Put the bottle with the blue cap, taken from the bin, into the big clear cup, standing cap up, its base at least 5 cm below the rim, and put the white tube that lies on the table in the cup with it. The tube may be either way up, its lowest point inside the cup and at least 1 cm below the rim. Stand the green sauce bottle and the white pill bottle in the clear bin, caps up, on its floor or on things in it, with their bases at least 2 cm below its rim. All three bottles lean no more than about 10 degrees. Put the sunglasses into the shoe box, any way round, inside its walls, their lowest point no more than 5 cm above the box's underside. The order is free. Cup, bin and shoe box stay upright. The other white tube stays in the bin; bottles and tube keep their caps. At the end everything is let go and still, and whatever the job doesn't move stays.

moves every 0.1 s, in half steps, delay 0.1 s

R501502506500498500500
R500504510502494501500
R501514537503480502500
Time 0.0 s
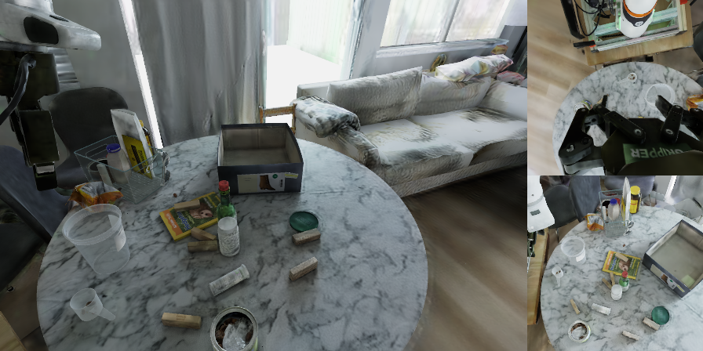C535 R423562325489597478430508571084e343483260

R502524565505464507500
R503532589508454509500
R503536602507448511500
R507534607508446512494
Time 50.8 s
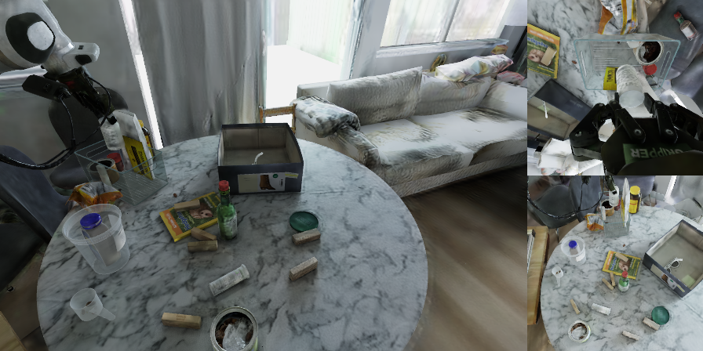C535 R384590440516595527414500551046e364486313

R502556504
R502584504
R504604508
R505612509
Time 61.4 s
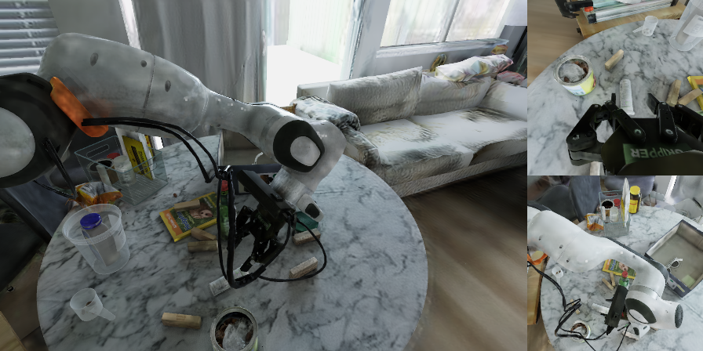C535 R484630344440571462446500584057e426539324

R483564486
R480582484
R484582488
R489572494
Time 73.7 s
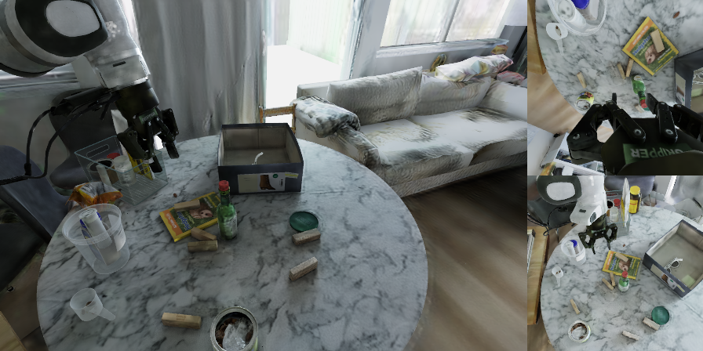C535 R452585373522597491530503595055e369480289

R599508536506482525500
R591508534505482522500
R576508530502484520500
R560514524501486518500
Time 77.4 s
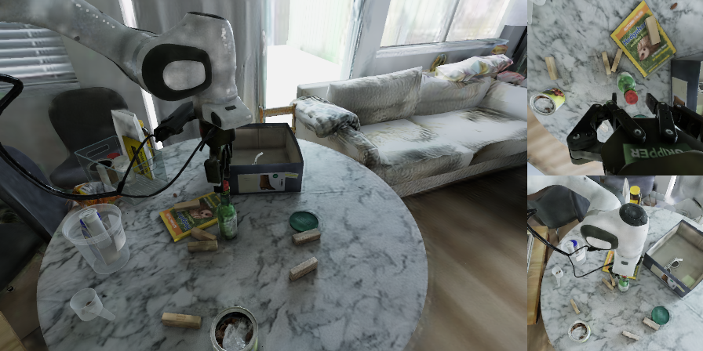C535 R476607379499600498515502599055e389492313

R503528505
R501512506504498498460
R501506506504498498460
R501504506504498498460
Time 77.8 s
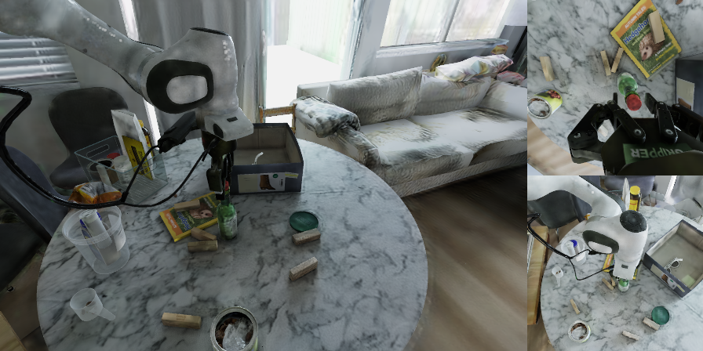C535 R476610379499600498515502599042e390493315

R501504506504498498460
R500504503504498498469
R499506502504500498473
R497506500501500498473
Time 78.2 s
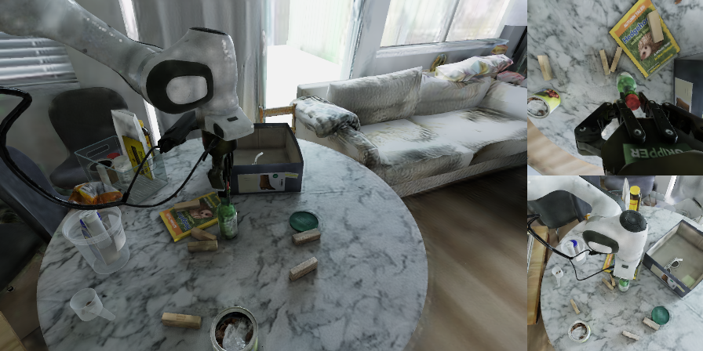C535 R477609380500600499514501599027e390493315

R496506499501500498473
R494506498
R496506499
R497504498
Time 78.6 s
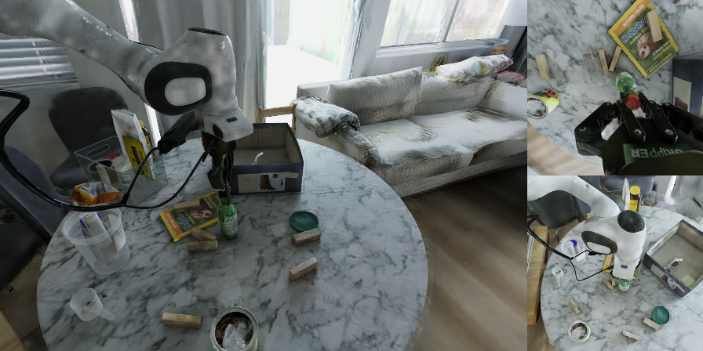C535 R477609380500600500514500599027e390493314

R497504498
R497496498
R498488499
R492446501499492502490
R485402506499482502490
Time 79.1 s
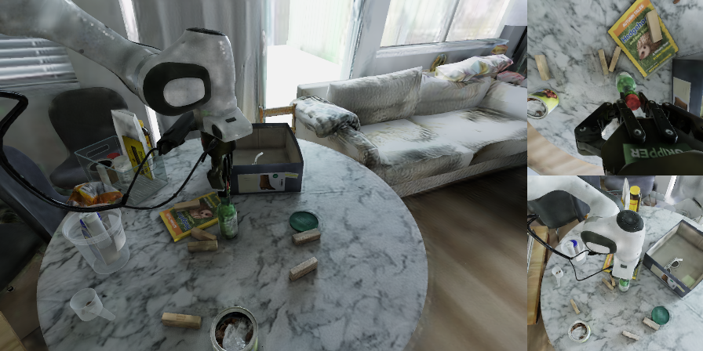C535 R476609380500600501513499599027e389492313

R464370520497470500490
R445346531497460500490
R432364541496460499490
R424392542496462499490
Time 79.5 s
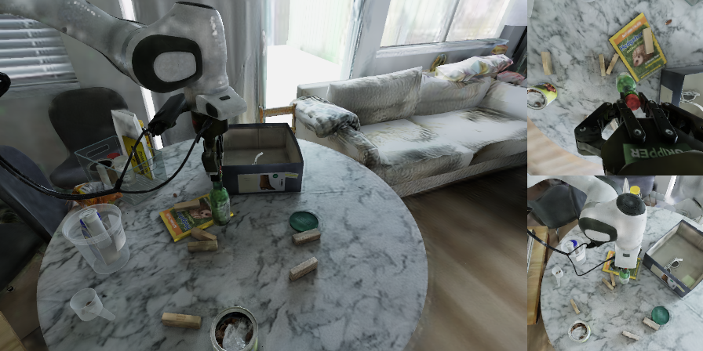C535 R469595386499600502497498600027e385489310

R425420540494464498490
R429440538494466498490
R430448537494468498490
R430450534494468498490
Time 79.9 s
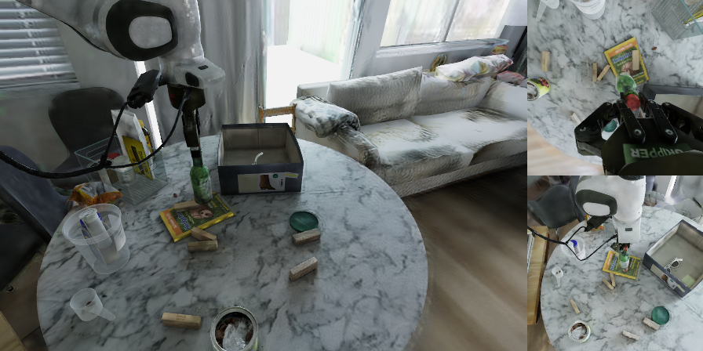C535 R457589395499600502479497598027e380486308

R427448534495468496490
R427446534495468496490
R427444534495468496490
R428444532495468496490
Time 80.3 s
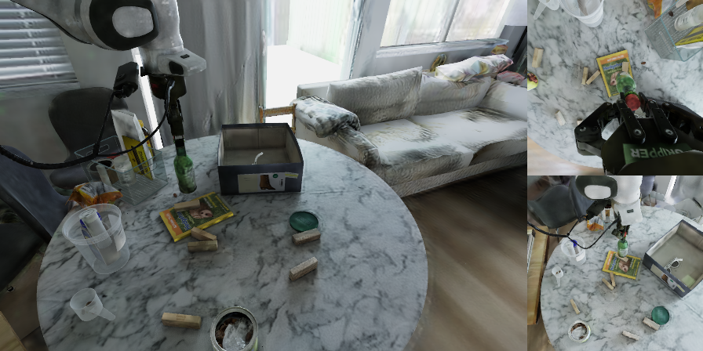C535 R444586403498600502464497593027e377486308

R430444534494468495490
R431444535494468495490
R433444536494468495490
R435442540495468496490
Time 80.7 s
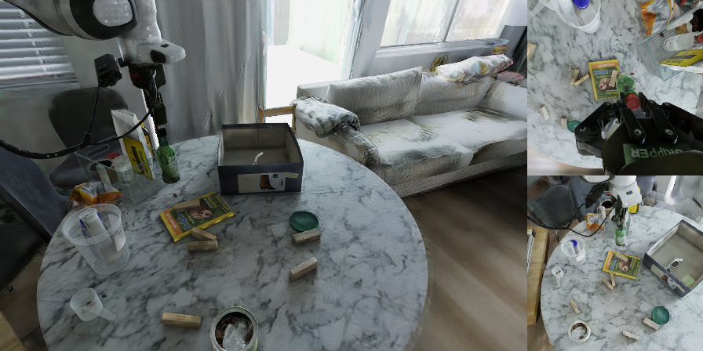C535 R431583410498600502449497586027e375485307

R436442541495468496490
R438440543495468496490
R440442544494468495490
R440442547495468493490
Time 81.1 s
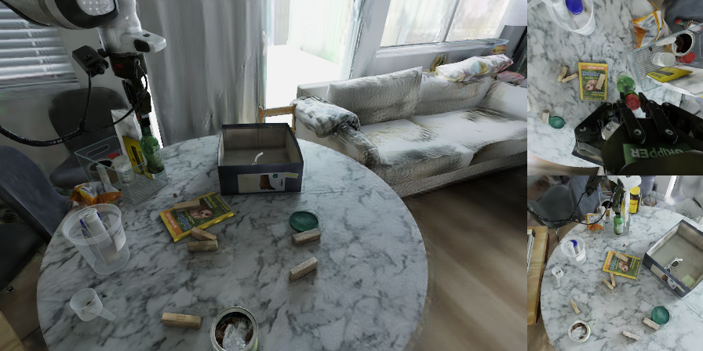C535 R419579417498600502435497576027e372485308

R441444548495468493490
R446448549495470493490
R454452545494474495490
R468458541494478495490
